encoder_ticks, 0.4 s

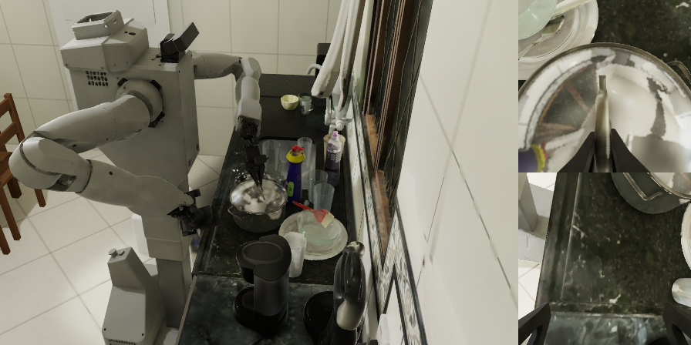R joints -34 -110 75 138 -12 4 26, 266 -304 197, 20 54 -82, 92 17 34, 89. L joints 64 53 -94 -130 81 42 -25, 393 5 175, 29 -51 -81, -87 -49 -1, 13. Camera 646 -1518 1281, -14 81 -56, 99 16 0
1661,802,2904,3623,1917,2094,2346,89,2772,2655,974,565,2964,2529,1763,13

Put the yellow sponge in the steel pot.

1661,802,2904,3623,1917,2094,2346,90,2770,2653,974,566,2964,2529,1765,36
